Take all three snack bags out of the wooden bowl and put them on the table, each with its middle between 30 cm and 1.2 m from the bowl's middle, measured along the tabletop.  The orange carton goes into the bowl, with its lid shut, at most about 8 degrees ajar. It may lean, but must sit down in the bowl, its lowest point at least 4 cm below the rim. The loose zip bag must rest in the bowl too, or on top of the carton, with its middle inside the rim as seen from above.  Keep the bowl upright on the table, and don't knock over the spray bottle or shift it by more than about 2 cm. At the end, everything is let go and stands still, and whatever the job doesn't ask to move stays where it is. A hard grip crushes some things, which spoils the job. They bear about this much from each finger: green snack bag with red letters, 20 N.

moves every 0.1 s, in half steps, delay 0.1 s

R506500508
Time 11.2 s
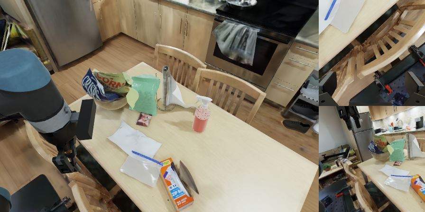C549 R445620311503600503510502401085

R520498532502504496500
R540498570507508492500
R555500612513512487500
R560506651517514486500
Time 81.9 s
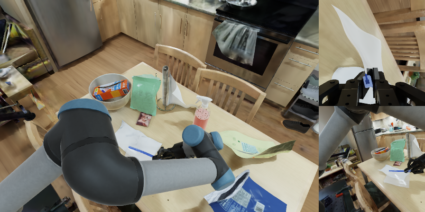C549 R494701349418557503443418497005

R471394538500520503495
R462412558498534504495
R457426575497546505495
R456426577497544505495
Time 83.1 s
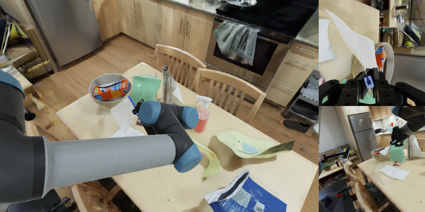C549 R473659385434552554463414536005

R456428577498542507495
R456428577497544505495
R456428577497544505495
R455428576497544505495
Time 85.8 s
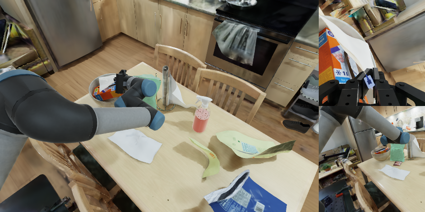C549 R441672450434539565510420559005

R501534502
R503534500
R502522499
R509516493500500500525
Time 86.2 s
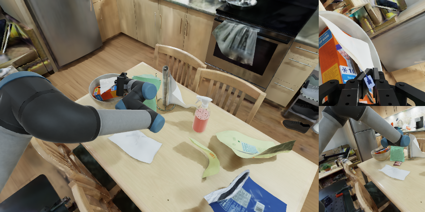C549 R441677450434539564510420559005

R518512484500500500525
R524516479498500501525
R523516477498500501515
R523512477
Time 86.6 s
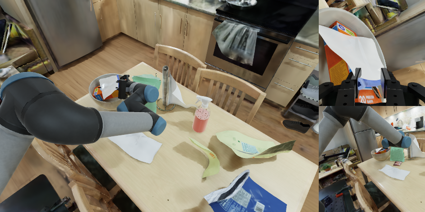C549 R444680448434539564510420559028

R524512476
R521508478
R534474468501502502517
R545438454501502502517
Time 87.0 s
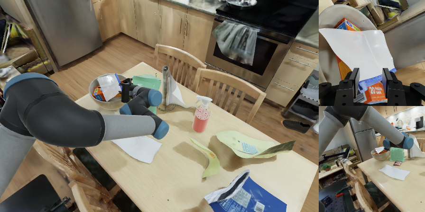C549 R447682444434539564510420559030

R553404448502500499536
R549398452502500499525
R547394456502500499539
R548394455500502500528
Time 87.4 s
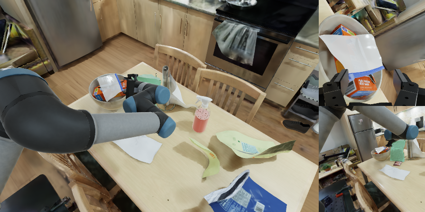C549 R456667435434539564510420559061

R532430470500500500519
R517466486502500499512
R504494499
R503496500
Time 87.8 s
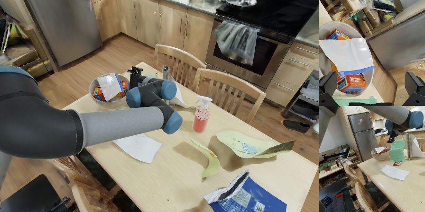C549 R460657431434539564510420559085

R502496499
R502496499
hold
hold
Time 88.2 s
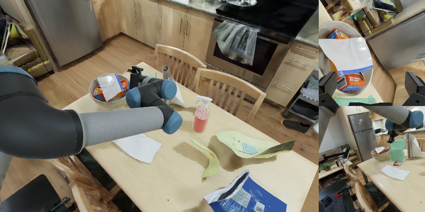C549 R461656431434539565510420559085

hold
hold
hold
hold
